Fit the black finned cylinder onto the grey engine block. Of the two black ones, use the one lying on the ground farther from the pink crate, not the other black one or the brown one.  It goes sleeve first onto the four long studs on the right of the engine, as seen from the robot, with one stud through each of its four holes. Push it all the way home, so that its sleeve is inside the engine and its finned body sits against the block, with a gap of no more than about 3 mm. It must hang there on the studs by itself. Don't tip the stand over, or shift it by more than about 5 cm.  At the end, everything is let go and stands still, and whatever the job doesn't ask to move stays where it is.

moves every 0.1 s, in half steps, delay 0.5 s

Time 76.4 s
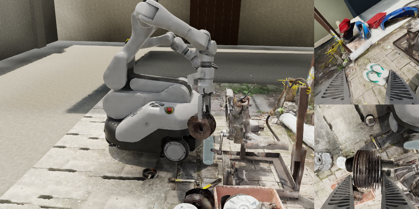C520 R560655636498598479555518582083e488539641 L603648818577561484452541422119e468592876 E500536

R506496476
R505496478e502516500
R504498474500496500490e502520500
R498504467
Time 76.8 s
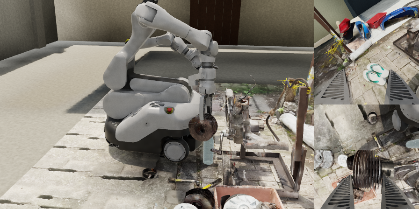C520 R561655631499598480553518583083e488541641 L603648818577561484452541422119e468592876 E500536

R493504479
R508498482502496500490
R510496475
R508496467498496500490
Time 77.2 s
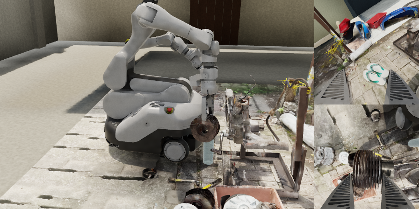C520 R563653626500598479551518584083e489542641 L603648818577561484452541422119e468592876 E500536

R504498481
R508498484500496500490
R512498481500494500490
R514496472
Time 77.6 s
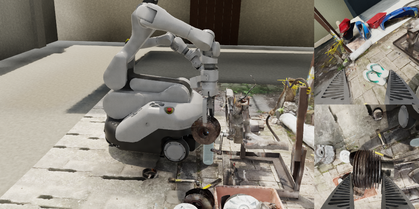C520 R563654621500598479549518585083e490542641 L603648818577561484452541422119e468592876 E500536

R514496474498496500490
R517498477
R516498480498496500490
R518498479498494500490
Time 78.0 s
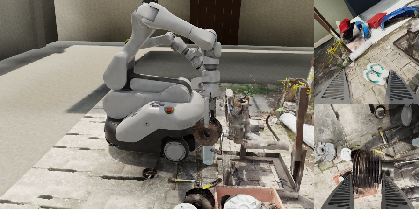C520 R564654617501598479547518586083e493541641 L603648818577561484452541422119e468592876 E500536

R520496483
R521496485498496500490
R521498485496496501490
R525498486498496499490
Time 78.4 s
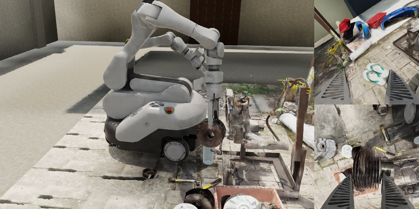C520 R568653613502598479545518587083e497540641 L603648818577561484452541422119e468592876 E500536

R528496487498496499490
R525496486498496499490
R527498485498494499490
R528498487
